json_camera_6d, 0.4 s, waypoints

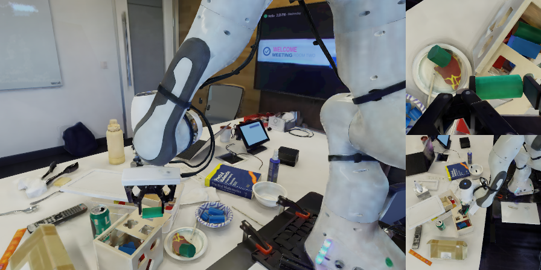R -149 221 687, -5 94 33, -99 0 -15, 60. Camera 651, 3 -94 -34
{"arm": {"position": [-0.149, 0.221, 0.687], "rotation": [0.140, 0.337, -0.931, -0.989, -0.001, -0.149], "gripper": 0.060}}

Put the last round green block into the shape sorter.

{"arm": {"position": [-0.195, 0.231, 0.674], "rotation": [-0.258, 0.316, -0.913, -0.966, -0.113, 0.234], "gripper": 0.020}}
